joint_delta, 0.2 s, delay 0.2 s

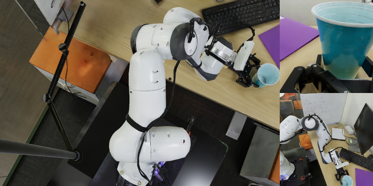R joints 33 60 -42 -116 -66 140 -26, -290 -521 796, -95 -5 -31, -5 100 1, 74. Camera -2 66 2156, 11 -19 -98, -87 -49 0

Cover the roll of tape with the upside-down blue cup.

R505500497498504499502501
